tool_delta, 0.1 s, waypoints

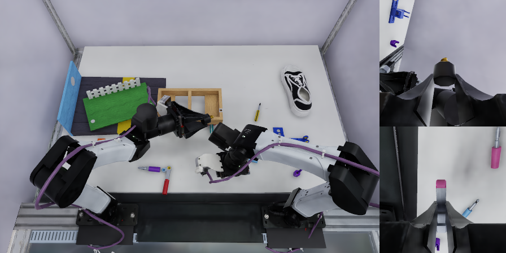R 133 883 310, -19 98 -6, -15 3 99, 12. L 25 756 440, 89 15 42, -2 -92 39, 29. Camera 955, -2 88 48, 100 2 0

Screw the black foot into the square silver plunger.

R462505426491499563488 L499500500500500501488
